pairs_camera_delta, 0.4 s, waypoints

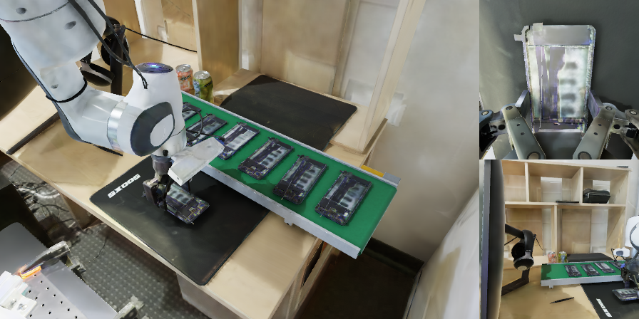R -159 97 817, -1 77 64, 60 -51 61, 76. Camera 646, -1 -74 -67

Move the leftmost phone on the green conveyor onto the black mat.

position x=+5 y=+5 z=+20 rotation rx=+2.1 ry=+0.4 rz=-0.8 grip=-40
